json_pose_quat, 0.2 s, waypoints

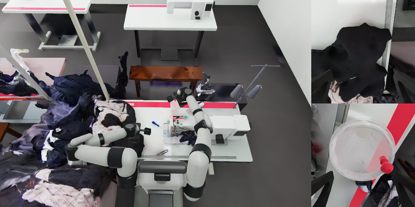R 600 -145 191, 0 -1 -100, 94 35 0, 89. L 297 174 212, -1 -1 -100, -100 2 1, 89. Camera -129 19 1349, 52 2 -85, 3 -100 0
{"right": {"position": [0.600, -0.145, 0.191], "rotation": [0.004, 0.571, 0.821, -0.002], "gripper": 0.089}, "left": {"position": [0.297, 0.174, 0.212], "rotation": [0.007, 0.700, -0.714, 0.001], "gripper": 0.089}}

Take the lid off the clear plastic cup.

{"right": {"position": [0.596, -0.137, 0.187], "rotation": [-0.001, 0.569, 0.822, 0.002]}}
